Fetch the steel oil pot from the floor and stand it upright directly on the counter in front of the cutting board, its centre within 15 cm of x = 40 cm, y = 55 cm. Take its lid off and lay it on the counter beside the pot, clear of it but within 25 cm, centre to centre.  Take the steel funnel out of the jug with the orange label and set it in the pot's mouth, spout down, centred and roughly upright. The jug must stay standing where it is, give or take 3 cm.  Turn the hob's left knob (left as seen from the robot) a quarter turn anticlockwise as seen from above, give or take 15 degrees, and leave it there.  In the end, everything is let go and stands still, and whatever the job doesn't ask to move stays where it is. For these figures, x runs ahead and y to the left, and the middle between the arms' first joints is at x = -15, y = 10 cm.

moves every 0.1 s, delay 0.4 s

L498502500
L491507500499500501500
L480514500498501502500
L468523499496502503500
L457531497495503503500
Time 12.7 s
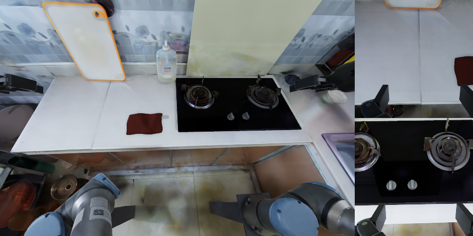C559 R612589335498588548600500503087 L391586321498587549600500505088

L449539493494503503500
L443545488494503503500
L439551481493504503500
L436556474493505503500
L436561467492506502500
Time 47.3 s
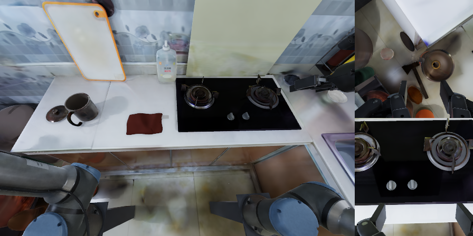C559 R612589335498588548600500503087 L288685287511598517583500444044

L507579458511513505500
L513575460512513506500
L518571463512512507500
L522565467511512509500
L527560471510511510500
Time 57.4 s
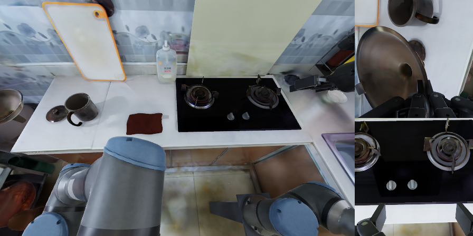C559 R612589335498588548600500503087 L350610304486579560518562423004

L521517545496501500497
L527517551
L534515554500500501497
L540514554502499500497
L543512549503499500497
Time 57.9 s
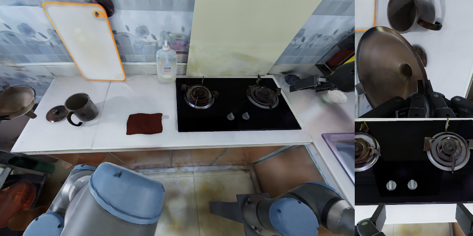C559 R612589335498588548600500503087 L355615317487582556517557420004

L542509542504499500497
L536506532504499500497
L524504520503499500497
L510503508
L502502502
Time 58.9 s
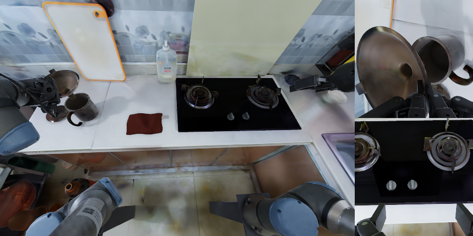C559 R612589335498588548600500503087 L378621345486579560518562423004

L500515500
L500515500
L500516500
L500516499
L500516499
L500515500
L500515500
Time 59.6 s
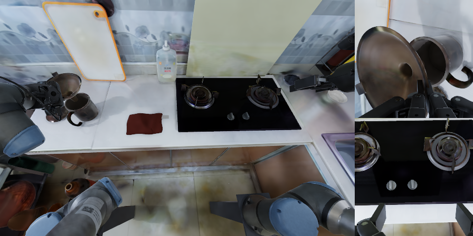C559 R612589335498588548600500503087 L378627345486579560518562423004

L500515500
L501515500
L500515500
L501515500
L500515500
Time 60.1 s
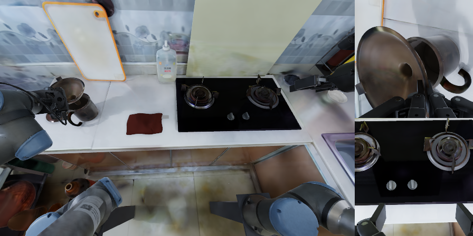C559 R612589335498588548600500503087 L378634345486579560518562423004

L500515500
L500515500
L501514500
L500512500
L500509500
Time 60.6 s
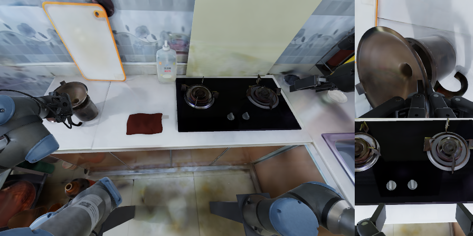C559 R612589335498588548600500503087 L378641345486579560518562423004

L500507500
L501503500500500500528
L501501500500500500528
L501501500500500500528
L500500500500500500514
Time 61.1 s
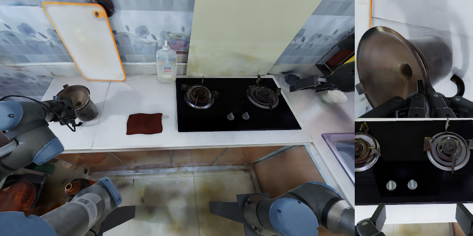C559 R612589335498588548600500503087 L378645345486579560518562423004

hold
hold
hold
hold
hold
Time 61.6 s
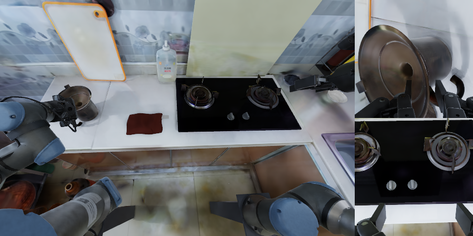C559 R612589335498588548600500503087 L378646344486579560518562423031

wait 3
L502493494
L503485488
L505469480500500500540
L506461476500500500540
L506449476500500500540
L505445479500500500540
L503447484500500500530
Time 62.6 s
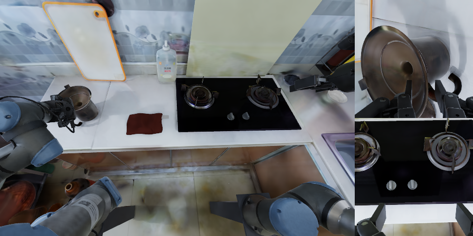C559 R612589335498588548600500503087 L379641341486579560518561423031

L503454486500500500517
L502466489500500500505
L502472491
L501486496
L501494499
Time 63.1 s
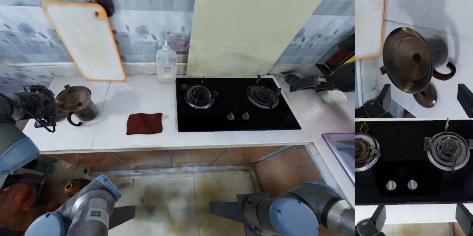C559 R612589335498588548600500503087 L381618332485579560518561423087

hold
hold
hold
hold
R496506505498500500500
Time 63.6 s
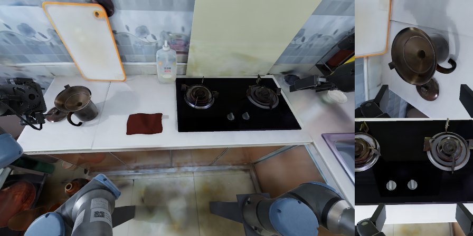C559 R612589335498588548600500503087 L382611330485579560518562423088

R486524518494499500500
R471551535488498500500
R459579546483498500500
R453601547478498499500
R453614540477499499500
R457618528477499498500
R464611515479500498500
R474591505483499498500
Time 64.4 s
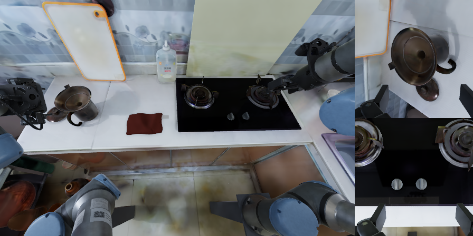C559 R597619351498596527600501505087 L382611330485579560518562423088

R484559500489500499500
R493527499495500500500
R498507500
hold
hold
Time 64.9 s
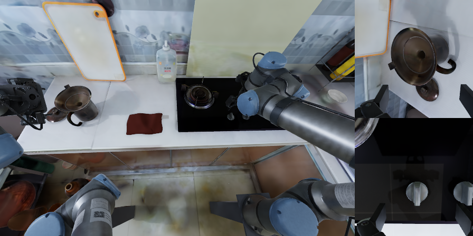C559 R584659357500600501600500506087 L382611330485579560518561423088

hold
hold
R501504500500500500460
R501508499500501500460
R502512498500501500460
R502513497500502500460
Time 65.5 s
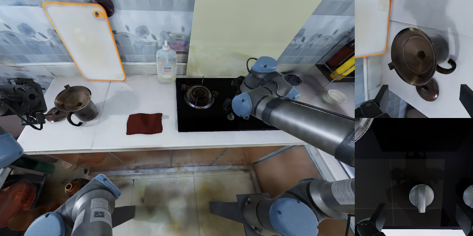C559 R584661357500600500600500506087 L382611330485579560518561423088

R502512498500501499471
R502511498500502499482
R502507499500501500483
R501504498500501500487
R500501499500500500488
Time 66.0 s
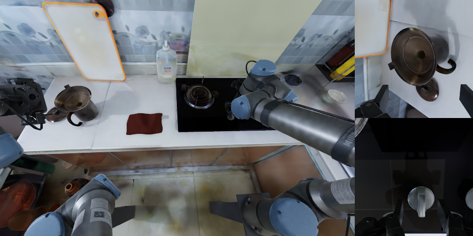C559 R584665357500600500600500504034 L382611330485579560518561423088

hold
hold
hold
hold
hold
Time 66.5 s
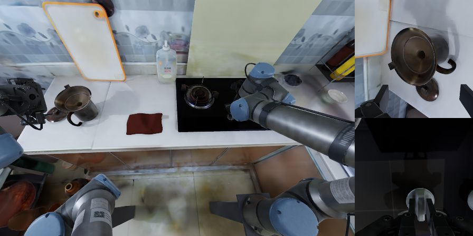C559 R585667356500600500600500503016 L382611330485579560518561423088

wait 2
R500500500500492500500
R500500500500483500500
R500500500500464500500
R500500500500450500500
R500500500500439500500
R500500500500436500500
R500500499500436500500
R500500499500437500500
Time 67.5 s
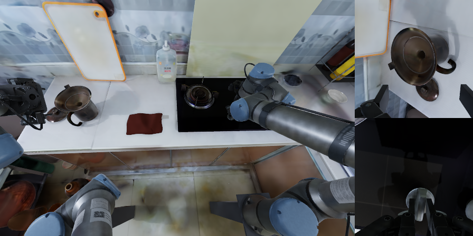C559 R585667356500600500592500540017 L382611330485579560518561423088

R499500499500443500500
R499500500499449500500
R499500500499460500500
R500500500500469500500
R500500500500484500515
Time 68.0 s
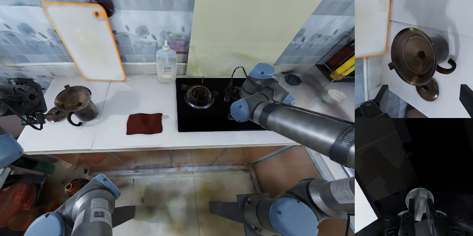C559 R585667356500600500517500599017 L382611330485579560518561423088

R500500500500493500515
R500500500500500500514
hold
hold
hold
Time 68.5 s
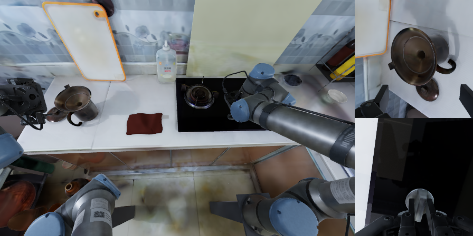C559 R585667356500600500475500597028 L382611330485579560518561423088

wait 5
R500489500
R500479500
R500460498500500500540
R500450496500500500540
R500446492500500500540
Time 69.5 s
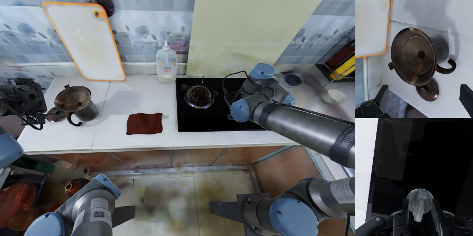C559 R585666356500600500475500597031 L382611330485579560518561423088

R501451489500500500540
R501462489500500500532
R500469491500500500521
R500484495500500500509
R500493498
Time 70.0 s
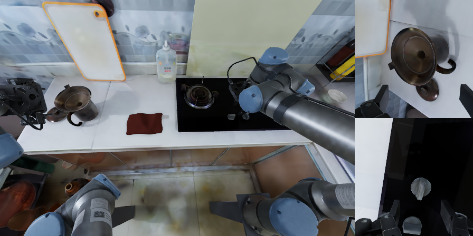C559 R585646354500600500475500597066 L382611330485579560518561423088

hold
hold
hold
hold
hold
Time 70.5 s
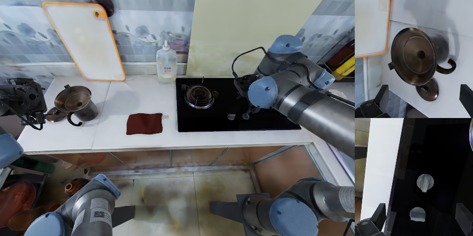C559 R585638351500600500475500597087 L382611330485579560518561423088

hold
hold
hold
hold
hold
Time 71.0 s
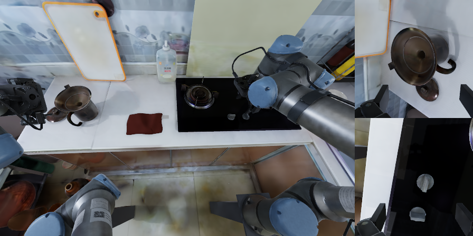C559 R585638351500600500475500597087 L382611330485579560518561423088

hold
hold
hold
hold
hold
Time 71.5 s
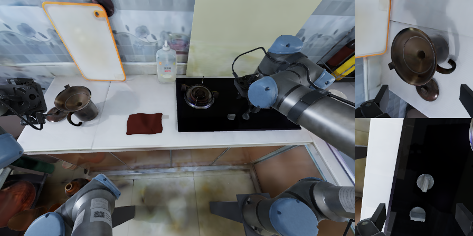C559 R585638351500600500475500597087 L382611330485579560518561423088

done
